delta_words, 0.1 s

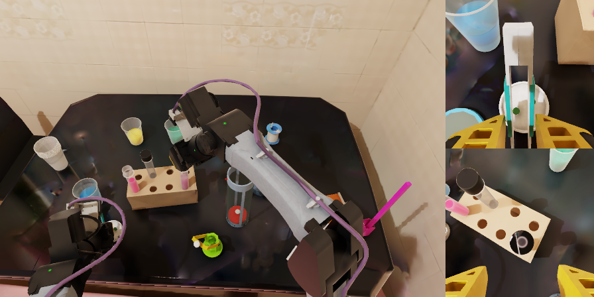R -85 553 444, -41 80 43, 79 8 61, 50. L -322 707 315, -12 69 71, 98 -1 17, 19. Camera 788, 0 77 64, 100 0 0

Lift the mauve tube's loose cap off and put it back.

R left 10 down 34 away 12 tipnear 1 tipleft 1 close 1 L left 9 up 25 away 25 tipaway 9 ccw 2 tipleft 2 open 1
